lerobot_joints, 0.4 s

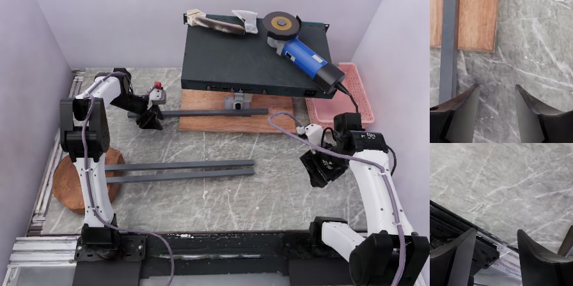R joints -4 58 52 -70 -12 -39, 166 -303 149, 26 20 -95, 59 -81 -1, 49. L joints -1 126 96 -58 53 86, 421 185 73, 1 -80 -60, -100 -3 2, 42. Camera -210 21 958, 52 -2 -85, -2 -100 2
{"right_j1.pos": -4.1, "right_j2.pos": 58.4, "right_j3.pos": 52.3, "right_j4.pos": -69.7, "right_j5.pos": -12.1, "right_j6.pos": -38.6, "right_grip.pos": 55, "left_j1.pos": -0.7, "left_j2.pos": 126.2, "left_j3.pos": 96.2, "left_j4.pos": -58.3, "left_j5.pos": 52.9, "left_j6.pos": 85.6, "left_grip.pos": 48}

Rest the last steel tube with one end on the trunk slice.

{"right_j1.pos": -4.1, "right_j2.pos": 58.4, "right_j3.pos": 52.3, "right_j4.pos": -69.7, "right_j5.pos": -12.1, "right_j6.pos": -38.6, "right_grip.pos": 54, "left_j1.pos": -4.4, "left_j2.pos": 142.8, "left_j3.pos": 122.3, "left_j4.pos": -61.9, "left_j5.pos": 53.6, "left_j6.pos": 79.0, "left_grip.pos": 48}
